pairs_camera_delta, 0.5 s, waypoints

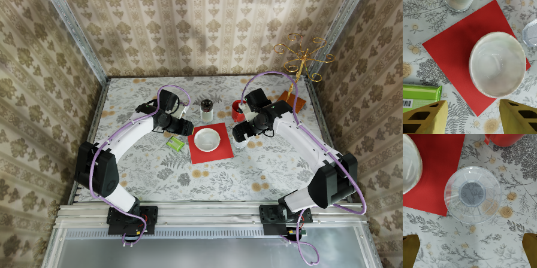R 192 -10 891, -11 22 97, 90 -38 19, 93. L -66 -17 930, 48 22 85, 84 16 -52, 45. Camera 933, -2 -50 -87

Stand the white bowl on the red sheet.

done
